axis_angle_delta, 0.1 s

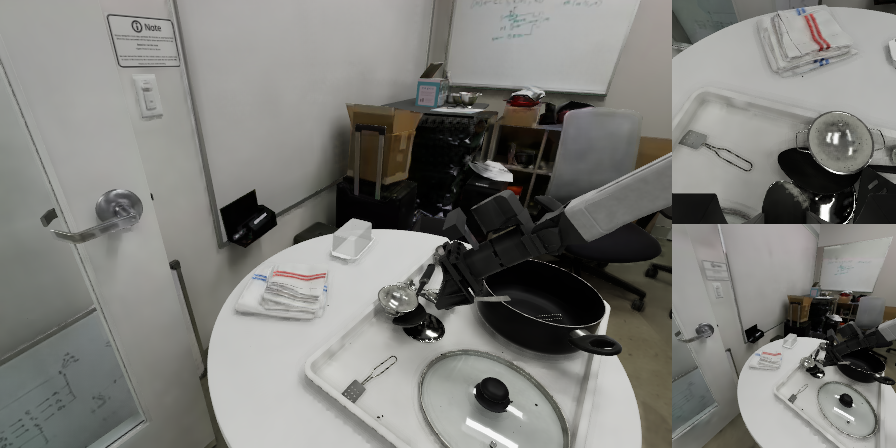R 560 56 132, 67 32 -67, 37 -93 -7, 32. Camera 346 590 579, 62 -64 -46, -71 -70 1

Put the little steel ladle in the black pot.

position: -1.6 -3.2 3.3; rotation: 0.59 -0.62 -0.52 3.1; gripper: 0.0
